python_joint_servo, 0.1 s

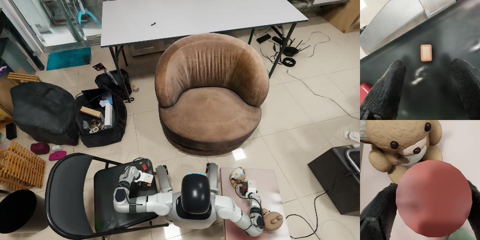R joints 28 -53 -5 10 44 16 21, 175 -357 374, 64 4 -77, 2 -100 -4, 56. L joints 29 91 7 -3 -16 -22 -71, 149 277 489, -5 -33 -94, -98 18 -1, 43. Camera -171 46 1637, 56 3 -82, 5 -100 -1
right.servo_j([0.485, -0.919, -0.080, 0.181, 0.770, 0.283, 0.371])
right.gripper.move(0.056)
left.servo_j([0.515, 1.594, 0.129, -0.055, -0.281, -0.392, -1.235])
left.gripper.move(0.043)

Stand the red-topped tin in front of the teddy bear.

right.servo_j([0.483, -0.925, -0.076, 0.208, 0.753, 0.283, 0.352])
right.gripper.move(0.014)
left.servo_j([0.524, 1.604, 0.145, -0.040, -0.276, -0.383, -1.238])
left.gripper.move(0.042)
